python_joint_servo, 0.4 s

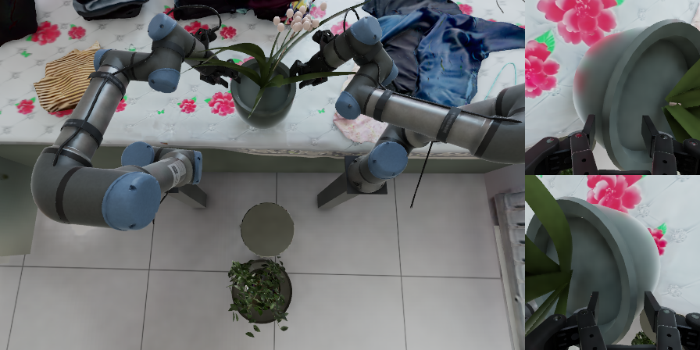R joints -36 -70 -135 -37 108 59, 279 -111 234, 0 54 -84, 0 -84 -54, 50. L joints -96 -66 -132 -69 57 -8, 281 112 232, 0 -54 -84, 0 -84 54, 51. Camera -276 8 1126, 24 -1 -97, 0 -100 1
right.servo_j([-0.621, -1.215, -2.361, -0.647, 1.893, 1.021])
right.gripper.move(0.050)
left.servo_j([-1.674, -1.144, -2.296, -1.212, 1.002, -0.136])
left.gripper.move(0.051)

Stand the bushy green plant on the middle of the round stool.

right.servo_j([-0.629, -1.147, -2.328, -0.749, 1.898, 1.014])
left.servo_j([-1.634, -1.087, -2.251, -1.338, 0.999, -0.088])
left.gripper.move(0.050)
